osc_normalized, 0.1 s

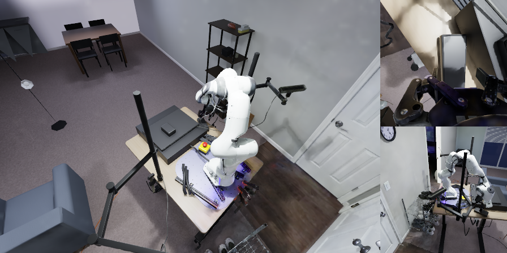R 273 454 83, -21 1 -98, -86 48 19, 82. Camera -542 -226 1141, 47 49 -73, 73 -68 0

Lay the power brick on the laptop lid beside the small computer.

[-0.005, 0.001, -0.002, 0.000, 0.000, 0.000, -0.89]
